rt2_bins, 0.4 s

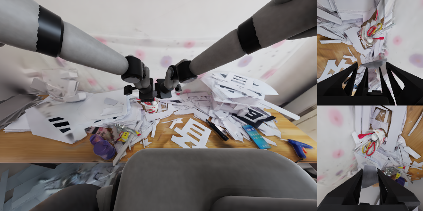R 479 66 264, 48 45 -76, -76 -21 -61, 37. L 463 106 273, 56 -14 -82, 83 7 55, 73. Base. Camera 62 58 588, 70 0 -71, 0 -100 1

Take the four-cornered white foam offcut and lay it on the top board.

0 128 128 128 128 128 128 181 131 128 122 128 129 128 45 128 128 128
